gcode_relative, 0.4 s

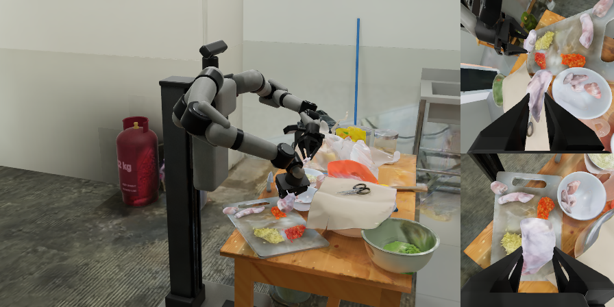R 373 -147 142, -29 40 -87, 75 66 5, 47. L 402 36 218, 7 -72 -69, -59 53 -61, 23. Base. Camera 736 -1677 865, -33 88 -34, 94 35 0

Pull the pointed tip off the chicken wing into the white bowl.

T1 G91 G1 X2.0 Y-42.2 Z-12.3 A-13.0 B3.3 C-8.7 S40.3
T2 G91 G1 X6.1 Y22.4 Z-27.4 A3.3 B8.4 C13.2 S17.8
